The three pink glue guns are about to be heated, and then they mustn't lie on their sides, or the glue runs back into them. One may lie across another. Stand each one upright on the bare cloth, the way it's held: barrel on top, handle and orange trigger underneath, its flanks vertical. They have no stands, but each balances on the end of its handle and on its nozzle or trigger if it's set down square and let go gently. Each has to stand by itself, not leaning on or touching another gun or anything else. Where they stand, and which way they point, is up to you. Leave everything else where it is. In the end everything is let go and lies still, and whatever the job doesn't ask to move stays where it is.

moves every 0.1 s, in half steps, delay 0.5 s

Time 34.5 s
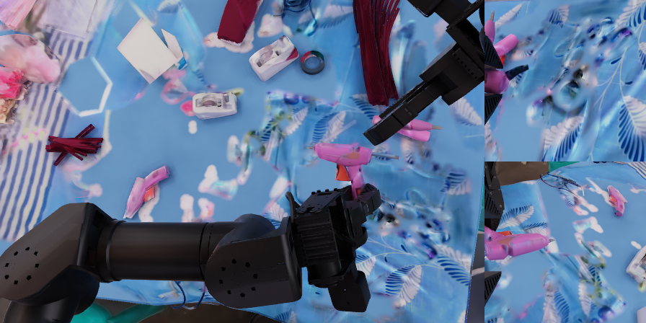C570 R513659297439575476549560563058e572600239 L507680277531583546406535501026e405616240

R491492493495502507500 L500486498507498493490
R493494495497502506500 L500492496505500495490
R495494495495502505500e504486498 L500490498505500495490
R495494493493502505500e504484500 L500486500507498493490
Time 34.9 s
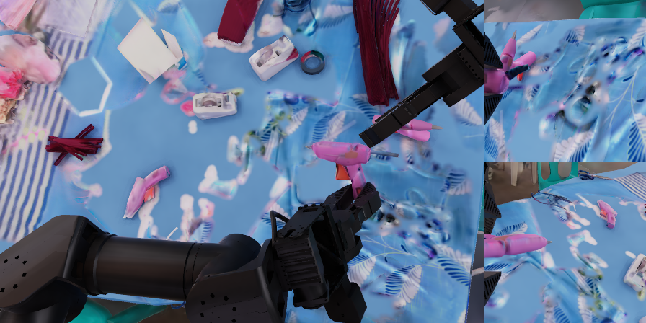C570 R511657295433569473548568556058e571600239 L507674276537575554410543502026e400617237

R506498501498504502500 L502486498507500495490
L500494496
hold
hold
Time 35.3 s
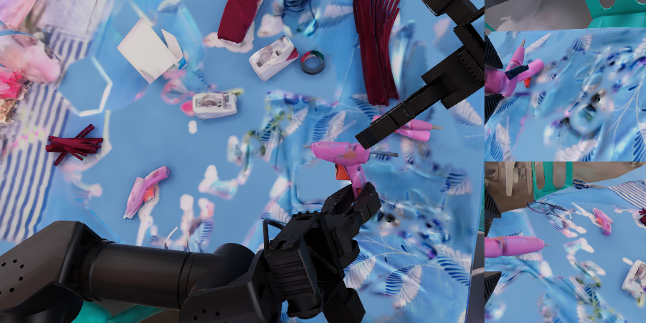C570 R509656294429564472545572552058e572601239 L507671276540571558412548503026e398618236

hold
hold
R495508495500502500500
R487518490500504502500
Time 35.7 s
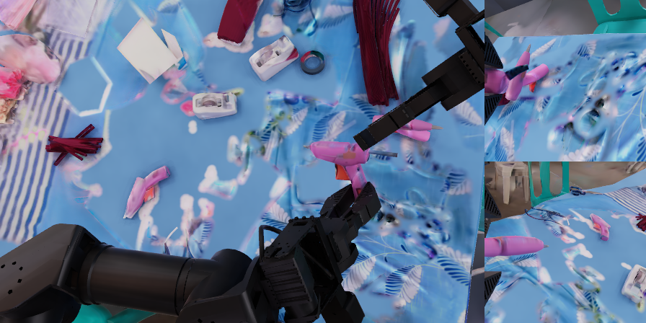C570 R509655293427563472545574550058e572600239 L507670276542569560413550503026e397619235

R474530483500504504500
R464538480500506504500
R462532479e505526495
R468524484e498508500
R488520497500500498462
R492512497498500498462
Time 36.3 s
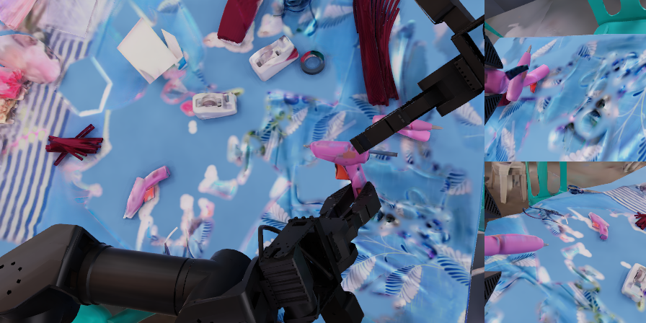C570 R507658292427563474546574550058e574602239 L507669276542568560413550504026e396619235

R494508497500500498471
R496504498500500500489
R498502500500500500493
R500502500500500500493
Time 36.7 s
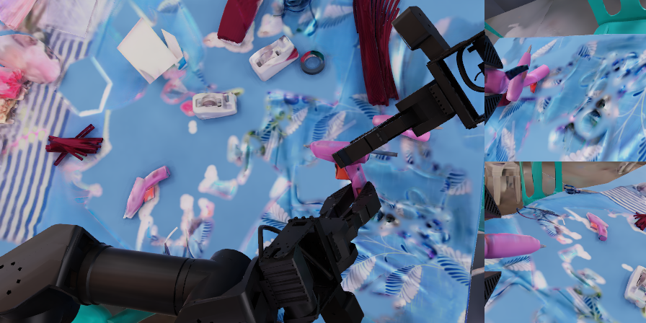C570 R500663289425561475545575549054e575608238 L507669276542568560413550504026e396619235

R500502500500500500493 L502500500500500498531
L502498500500500498531
Re502482502 L493492491500498500524
Re504478502 L486484482498498502509
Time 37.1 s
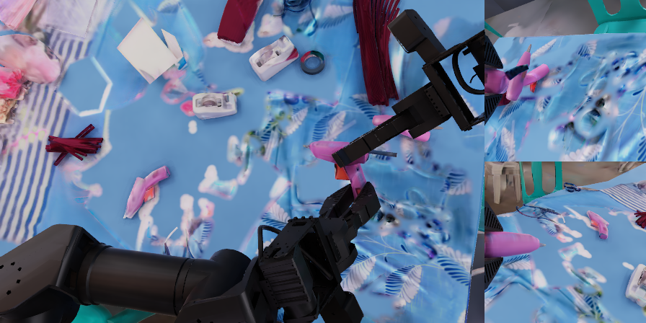C570 R499664289425562475546575549028e574608238 L507670276542568560413550504027e396619235

R509502505 L479466469
L472454463
R498498500 L478460465
R504496500 L472462466500498498500
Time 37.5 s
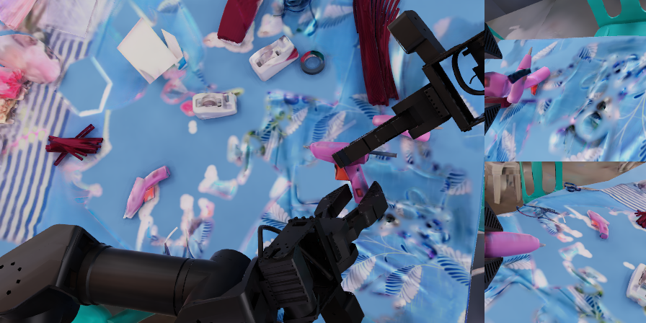C570 R499665288425561475545575548028e574608238 L507669276542568560414550504050e396618234

R512492503e506472503 L462460465498496498500
R509490505e504470502 L471470472
R524504505507496491490 L459490493493486495525
R528510501512494487490 L437508505487476494525
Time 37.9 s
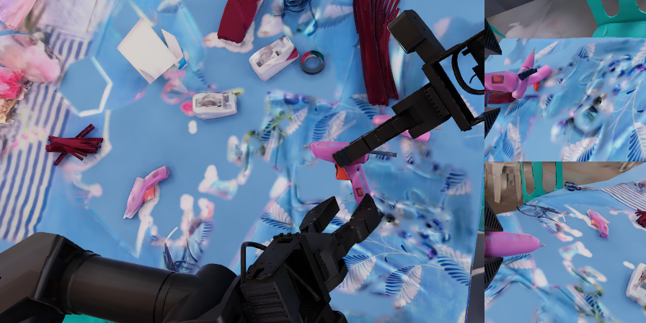C570 R499665288426562475546574549028e575606238 L502662269541569560413550503055e392616232

R523522497516492482490 L432520512485472494518
R517534492521490478490 L436526517485472492507e466516460
R505526489514492485490 L454522515487480494500e475516469
R505528489514492485490 L454524515487478494500
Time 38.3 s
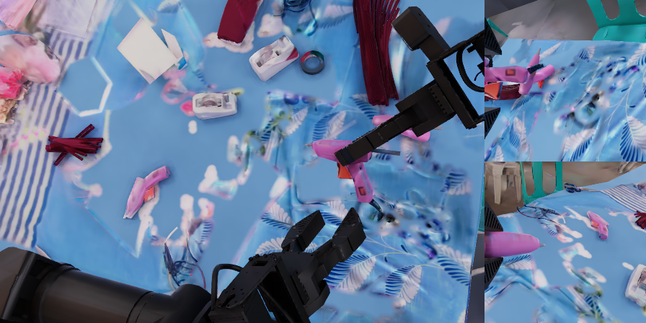C570 R501664289426563475546574550028e576603238 L495656264540569560414551499058e386613228

R511538489518490480490e519488492 L443526522487474492500
R506528487514490485490e517484494 L450524514489480495500
R514532487514492484490 L450522516488478497500
R515538490518492480490 L441526519485474494500
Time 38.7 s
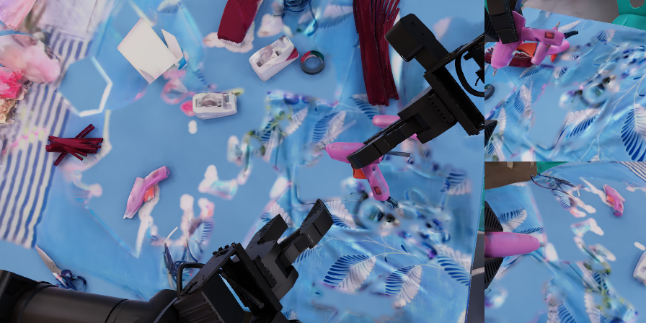C570 R506669289437575480552560560028e580602236 L482659267532573560418554478080e378614220

R508532485514492485490 L452522519489478495500
R506532485514490484490 L450520518489478495500
R512540485518490480490e506496497 L442528517485474494500
R506534483512492483490e504492498 L449520520490478497500
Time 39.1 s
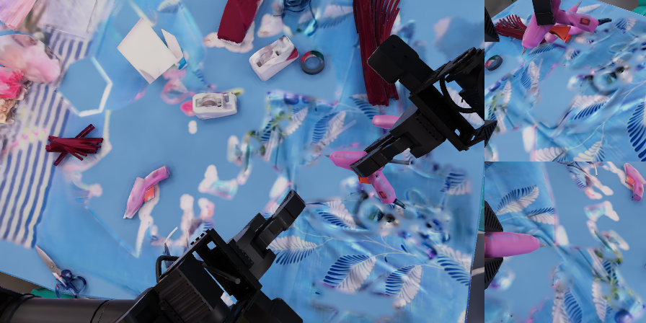C570 R508676288448584486555546570028e583601235 L472663270526577558426554461080e374615215

R512536483512492483490 L452522517489478495500
R512538487518490480490 L441526519485474494500
R508536481512492483490 L447520520490478497500
R506542481508494487490 L450520518491478495500
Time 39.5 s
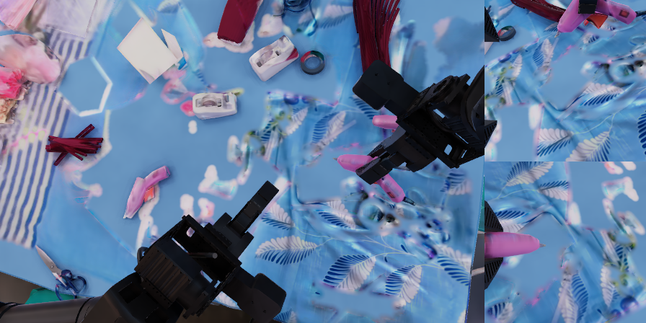C570 R510682287461592496556528578028e585602234 L462668273520582553436553444080e371614210

R508550487510494487490 L442528517485474494500
R502544482505494491490 L448520518488478497500
R500542486 L450520518489478495500
R499544492e496508502 L439526521487472492500
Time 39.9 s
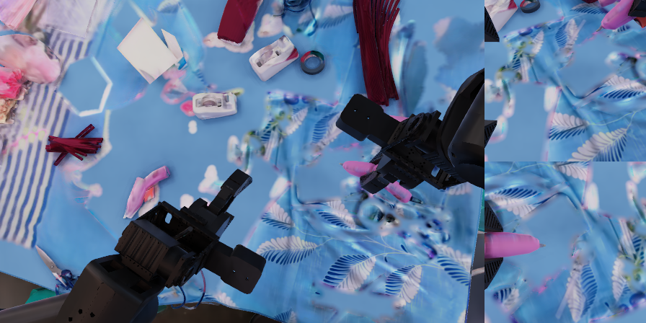C570 R513689285473596506554510584028e585603234 L451673277515586549448549430080e368613206

R501540488498500498490e498504500 L447520520490478497500e497508492
R505530491 L450522516488478497500e499510494
R499522494 L444528518485474492500
R501520492 L450522518489478495500
